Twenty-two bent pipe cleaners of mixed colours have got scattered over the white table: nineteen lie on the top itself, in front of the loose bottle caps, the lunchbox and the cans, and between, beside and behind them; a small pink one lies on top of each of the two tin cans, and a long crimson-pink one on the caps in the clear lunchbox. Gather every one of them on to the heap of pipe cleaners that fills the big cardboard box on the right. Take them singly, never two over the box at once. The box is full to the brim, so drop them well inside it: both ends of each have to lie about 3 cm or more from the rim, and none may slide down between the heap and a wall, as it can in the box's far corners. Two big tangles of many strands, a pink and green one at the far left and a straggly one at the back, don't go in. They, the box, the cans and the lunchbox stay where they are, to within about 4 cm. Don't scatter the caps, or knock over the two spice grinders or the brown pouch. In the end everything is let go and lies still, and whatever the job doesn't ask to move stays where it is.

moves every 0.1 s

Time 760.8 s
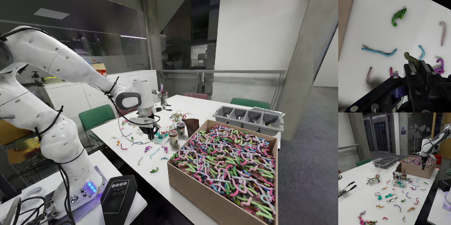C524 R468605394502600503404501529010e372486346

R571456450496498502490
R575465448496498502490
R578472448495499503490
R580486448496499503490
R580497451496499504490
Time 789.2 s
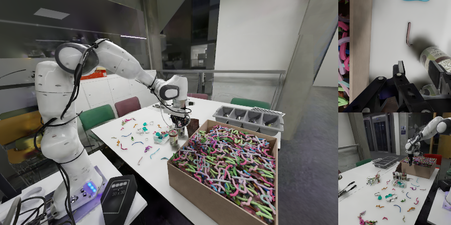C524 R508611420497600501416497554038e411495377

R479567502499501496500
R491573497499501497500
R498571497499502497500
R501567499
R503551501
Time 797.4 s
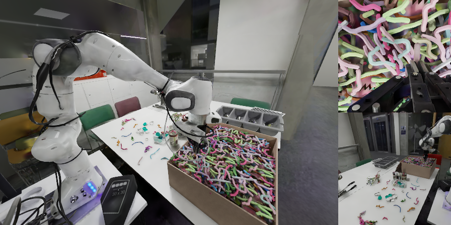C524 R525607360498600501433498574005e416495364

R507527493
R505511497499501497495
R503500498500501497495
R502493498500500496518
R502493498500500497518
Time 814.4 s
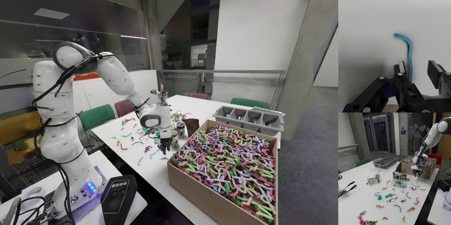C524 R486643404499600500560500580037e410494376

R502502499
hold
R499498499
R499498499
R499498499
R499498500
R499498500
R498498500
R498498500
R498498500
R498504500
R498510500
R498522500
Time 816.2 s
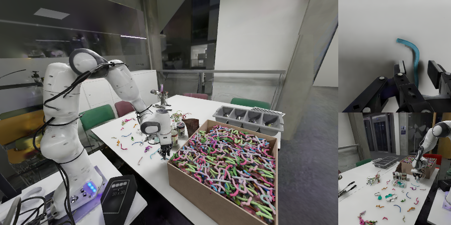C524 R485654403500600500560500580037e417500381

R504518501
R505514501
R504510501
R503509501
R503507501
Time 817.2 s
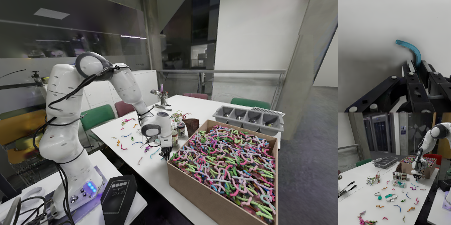C524 R486658403500600500559500580009e420502383

R501502500500500500487
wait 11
R500493500
R500486500
R499466500
R499446500
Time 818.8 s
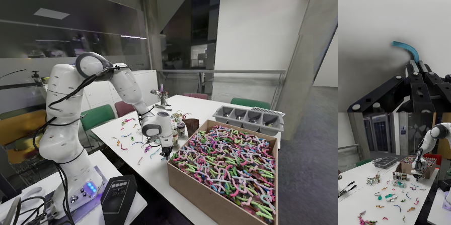C524 R487657404501600500559499581004e419501381

R497420499
R493400499
R491393498
R488395497
R500403490500500502496
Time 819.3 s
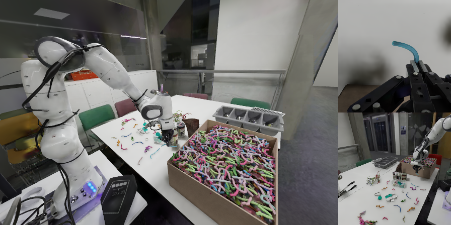C524 R490626404501600501558498582004e403490370

R513411485499497502496
R534420478498492502496
R550427473498487502496
R564437468497481502496
R572445466497477502496
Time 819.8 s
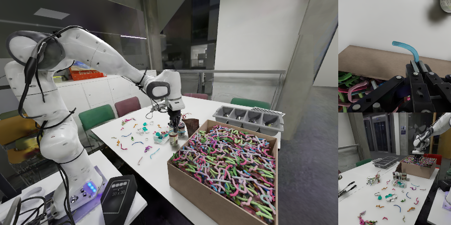C524 R505597398502600502545497589004e398488364

R580457466497474502496
R585466468498473503496
R589479470498473503496
R592488471498473504496
R591505472498474504496
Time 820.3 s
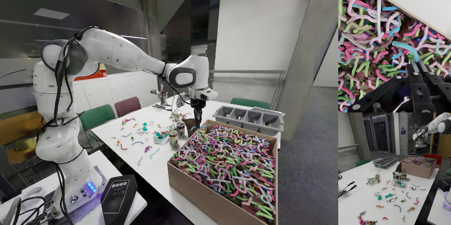C524 R536586385503600501512498599004e416496369

R590519474498476503496
R577539479498480503496
R565552484498483503496
R546554492499488503496
R532549497499491502496
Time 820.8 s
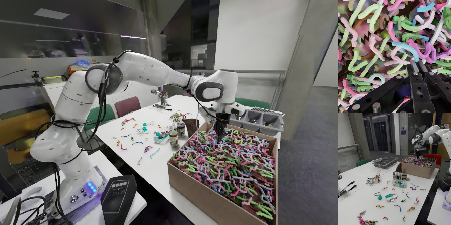C524 R559604377500600500489500599004e440516371

R520533501500495501496
R514519503
R510503503
R508495503
R506495502501500499518
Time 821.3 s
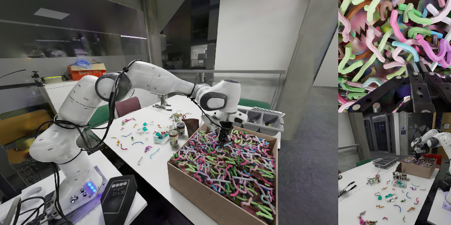C524 R562613376499600499486501599005e445523372

R505495502501500499518
R505495502501500499516
R504496501500500499507
R504496501
R503496501
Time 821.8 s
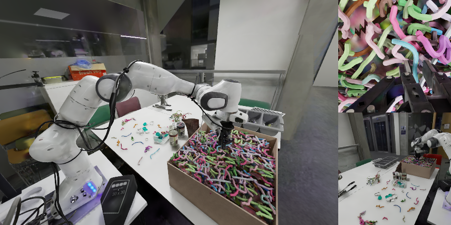C524 R563612377500600500485500599022e445523372

R501497501
R500498501
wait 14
R496493501
R494486501
R481474507
R468463513500499500500
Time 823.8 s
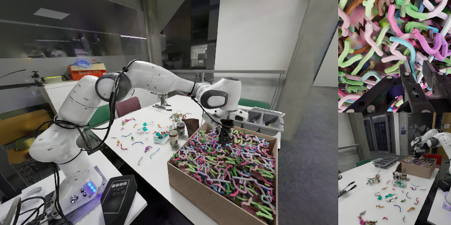C524 R563609378500600500485500599022e443521372

R445461521500496501506
R425464526499494501506
R407475529499491501507
R398485531499488500500
R393497531499486498505
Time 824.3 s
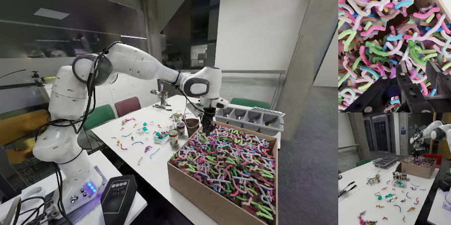C524 R541599390498600500476499597032e427504373

R391505531500484498500
R391512530500482497500
R393516529500481497500
R396521527500480496500
R399525526501480496500
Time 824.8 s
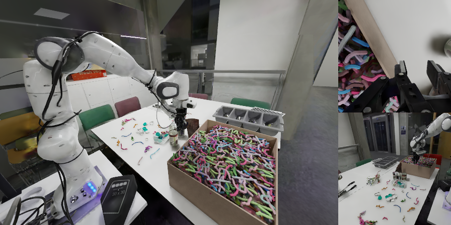C524 R506604404497600499457499590034e405491369

R403531525501481496500
R407535524501481496500
R413542523501482496500
R418547522501483496500
R429553518501486496500
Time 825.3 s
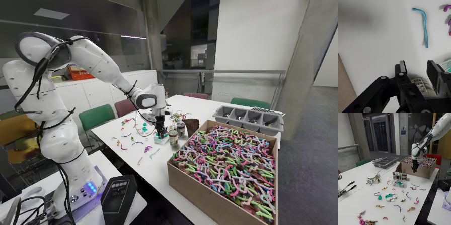C524 R474620416497600499439499579034e394487367

R440557514501489496500
R457555508501492497500
R472553505501495497500
R486543503501497498500
R493534502
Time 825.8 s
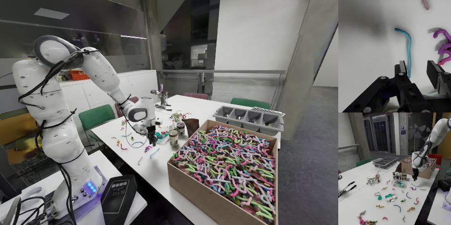C524 R460639419498600498432500573034e397489372

R497520502
R499510502
R500503503502500498500
R500499503502500498500
R500499503502500498500
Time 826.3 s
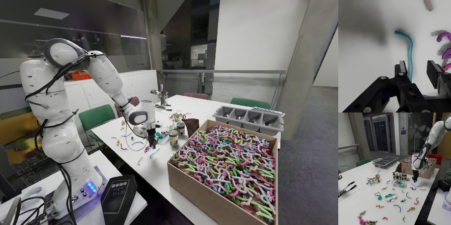C524 R460643419498600498432500573034e400490375

R500499503
R499499502
R498500500
R497500498
R498500497
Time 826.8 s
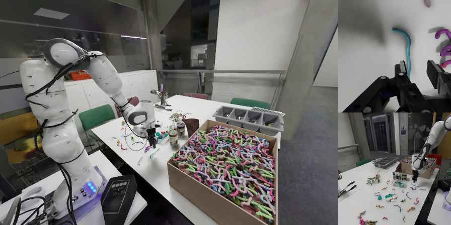C524 R460643420500600500432500573034e400490375

R499500497
R500499498
R500498499
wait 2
R500504499
R500510499
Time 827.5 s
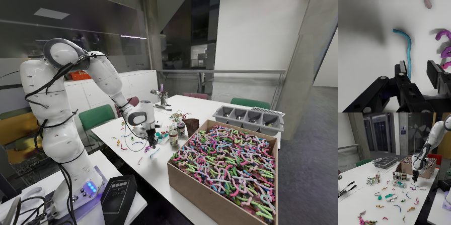C524 R459643420500600500432500573034e400491376

R500523498
R501535498500499500500
R501540499
R502541500
R502534502
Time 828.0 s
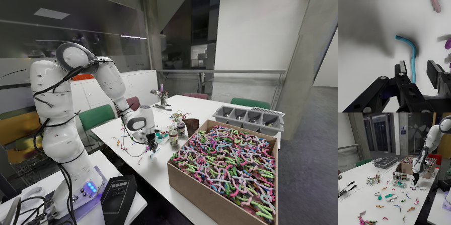C524 R459652418501600500432501573034e405494380

R503527504
R504520506
R505516507
R505512506
R505510506
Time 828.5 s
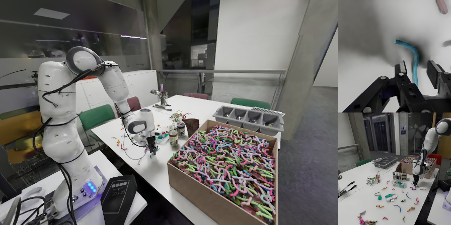C524 R459657418501600500432501573034e409496384

R504508505
R504507505
R504507505500500501466
R504507505500500501466
R503507504500500501470
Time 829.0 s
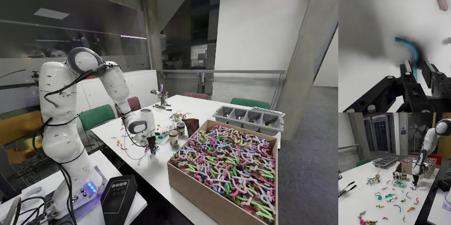C524 R459657419501600500431501573016e410497384

R502506502500500501480
R502504500500500501489
R501502499
R500502498
R499502498
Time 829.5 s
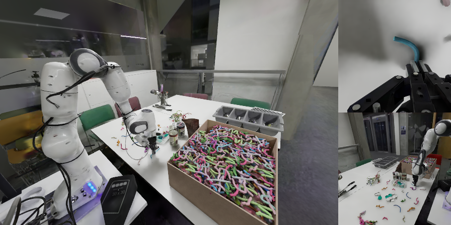C524 R460658419500600500431500573004e411498385

R499502498
R499501498
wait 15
R499493499
R499486499
R502467496
R505448494500499500496
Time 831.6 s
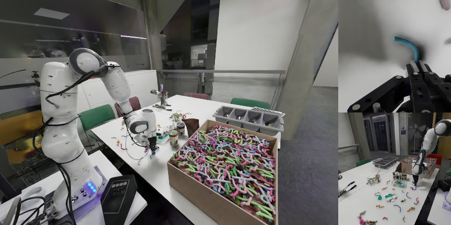C524 R460657418498600499432500573004e410497383

R515424490501496498496
R522406485502494497496
R531398475502492496496
R537398467502491496496
R543406459501489496496
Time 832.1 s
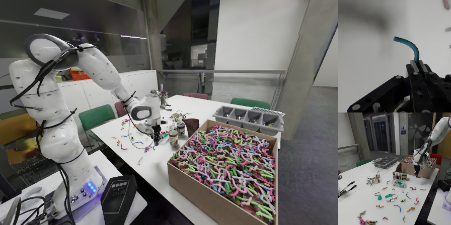C524 R470630410497600500427498568004e396488368

R547415455501488497496
R552426451500486497496
R557433450500485497496
R561442448499485497496
R565448446499485497496
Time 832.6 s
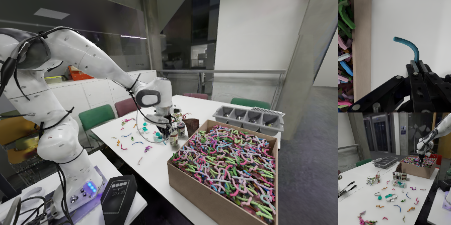C524 R490605391498600502417497555004e390486359

R569456444498485497496
R573464443498485498496
R576474443498486498496
R579482444498487499496
R580494445498488499496
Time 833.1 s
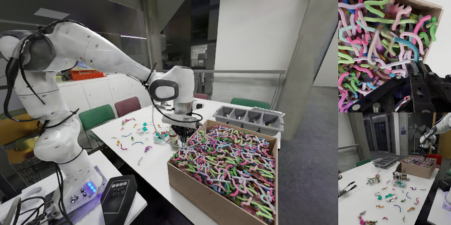C524 R514595367500600501408499540004e401489360

R582503446498489499496
R577518451499491499496
R572528456499493499496
R559535468499495499496
R548536478498496499496
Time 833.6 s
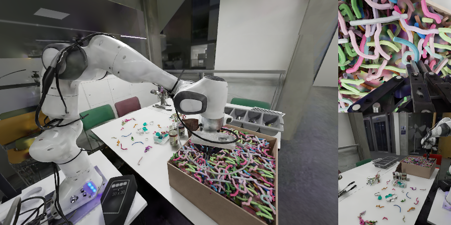C524 R535605347498600501405498531004e423499363

R536527491499497498496
R529517499499498497496
R523503503500499496496
R519494505500500495496
R516495504500500496518
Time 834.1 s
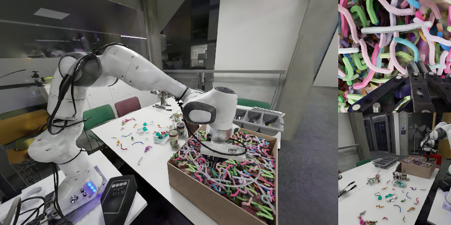C524 R540613345496600500404496529005e431505363

R514495504499501496518
R514495505499501496516
R513496505500501496507
R512497504499501496500
R509497502499501497500
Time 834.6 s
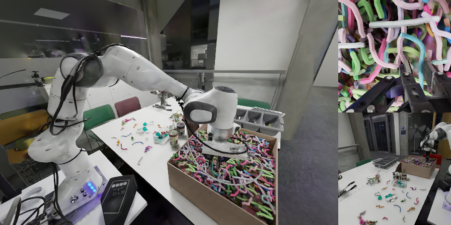C524 R542612346499600500404499528022e432506363

R505496501
R502496500
R500497500
R498498500
R498498500
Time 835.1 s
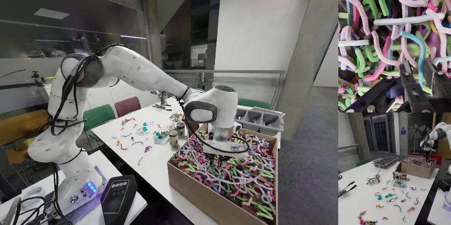C524 R544612346500600500404500529022e432506364

R498498500
R498499500
R498499500
R498499499
R498499499
R498499499
R498499499
R498498499
R498499500
R498499500
R498499500
R498499500
R498499501
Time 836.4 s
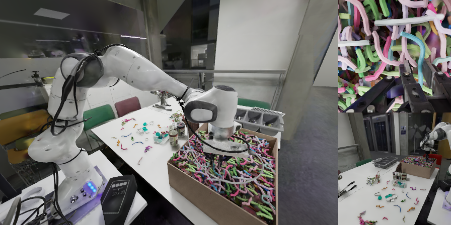C524 R544612346500600499404501529022e431506363

R498500501
R497500501
R495493502
R492486503
R480471510
R468459517
R445456530501500501506
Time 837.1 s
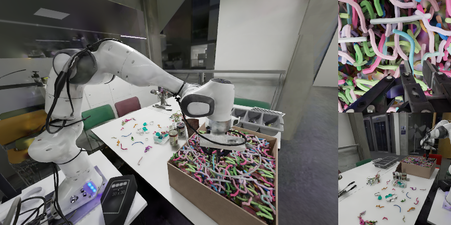C524 R540604348501600499404501529023e425501363

R427458541501499501506
R411473548502499501507
R402486551
R399500551502499501505
R401510549
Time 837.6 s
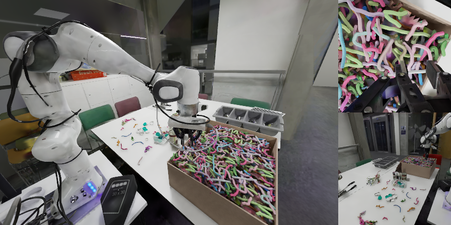C524 R511596364498600499404498528033e400488359

R404518548502499498505
R407523547502499497500
R410529546502499497500
R412532545502499497500
R415536544502499497500
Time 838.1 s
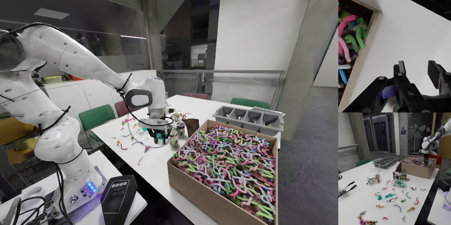C524 R477606382498600498403499526037e378485352

R418539542502499497500
R422544541502499498500
R425548540503500498500
R433552537503500498500
R440556536503501499500
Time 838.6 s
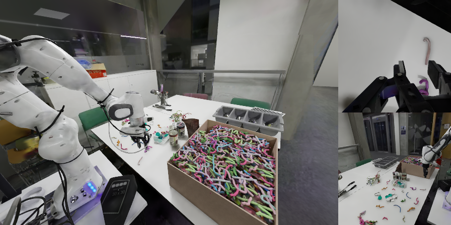C524 R447624396501600497403501523037e370486350

R455554529503502500500
R468553524503502501500
R484544516502503502500
R494536512502503502500
R501524509501503502500
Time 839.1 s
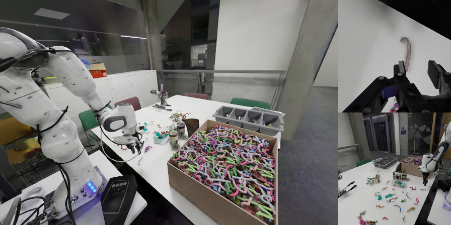C524 R435640401501600499403502523037e379485358

R504514508501503502500
R506507508
R507503509
R507501509
R507501509
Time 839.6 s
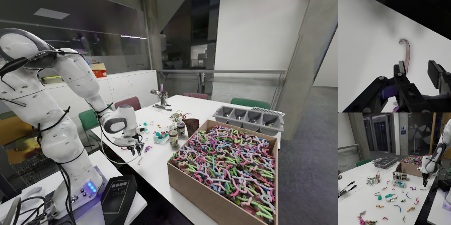C524 R435642402501600499403501524037e383485361

R506502507
R505502504
R503502501
R502502499
hold
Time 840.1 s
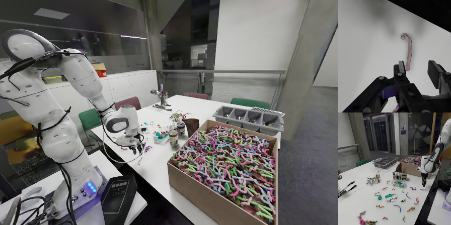C524 R437643403500600500403500526037e385486363

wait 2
R499498500
R499498500
R499498500
R499498499
R499498499
R499498499
R499504499
R499510499
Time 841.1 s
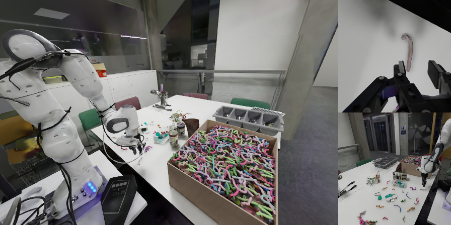C524 R437643403500600500403500525037e386486364

R499523498500499499500
R498536497
R497541496
R497541497
R498534499
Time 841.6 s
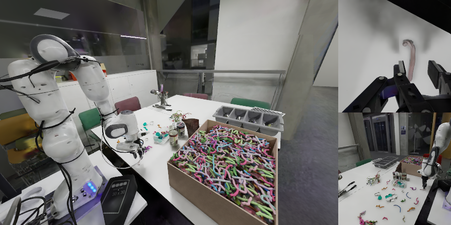C524 R436652402502600501403501524037e395488372

R501528501
R503521501
R504516500
R504512500
R503508500
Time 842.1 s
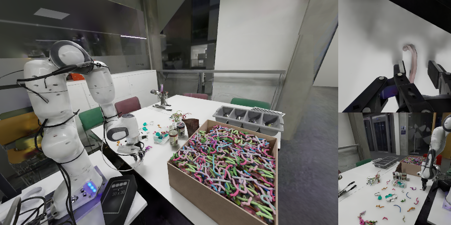C524 R436657402501600500403501524037e401492378

R502507501
R502506501
R502505500500499501463
R502505500500500501463
R501504499500500501467
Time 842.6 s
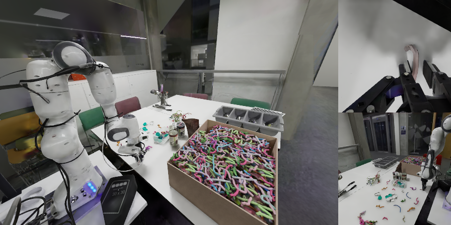C524 R437658403500600500403500524019e403492379

R500502500500500500477
R500501500500500500486
R500500500500500500494
R500500500500500500495
R500500500500500500495
hold
R500493500
R499485500
R500466499
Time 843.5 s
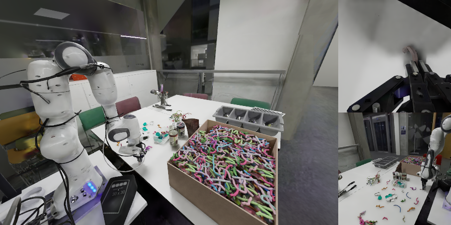C524 R438658402501600500403501524005e402492377

R500446498
R509424493
R516408488
R528404478
R538407469
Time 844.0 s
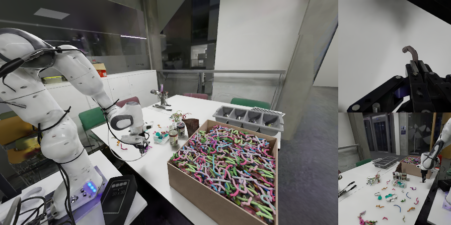C524 R447635400500600500403500524005e383485359

R548418460
R555429456
R561440454
R565449453
R569457453497499502495
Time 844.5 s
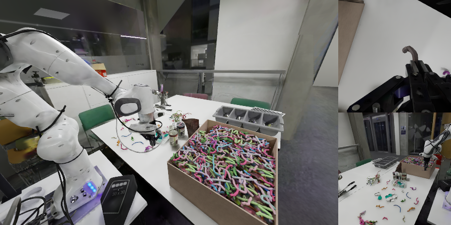C524 R471610385503600503403502525005e373486348

R572463452496499503495
R576470451496499504495
R578475451496499504495
R581481453497499504495
R582485455497499505495
